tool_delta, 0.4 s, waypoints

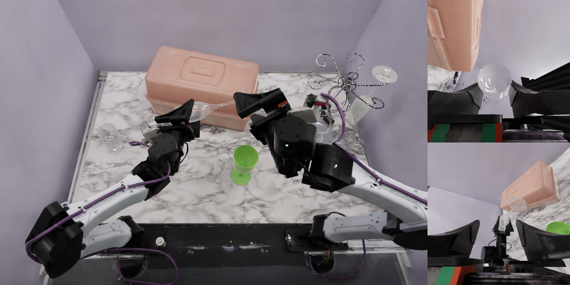R 95 528 405, -20 12 97, 52 86 0, 91. L -53 653 487, 13 0 99, -32 -95 4, 55. Camera 955, 1 87 50, 100 -2 0

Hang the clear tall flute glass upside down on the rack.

R498497505500504506501 L495541493489498485459
